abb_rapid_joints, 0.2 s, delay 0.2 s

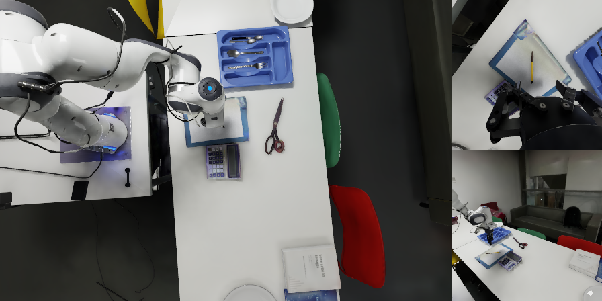R joints 55 9 -49 -141 14 146 35, 479 43 137, 0 0 -100, 64 77 0, 87. Camera 511 -181 1136, 1 6 -100, 100 -5 1
MoveAbsJ [54.7,9.1,-48.6,-140.5,14.3,146.1,34.8], vmax, fine, tool0;
g_MoveTo 87.0;

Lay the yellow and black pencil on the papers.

MoveAbsJ [54.6,9.7,-48.4,-140.2,14.6,146.2,34.6], vmax, fine, tool0;
g_MoveTo 86.9;
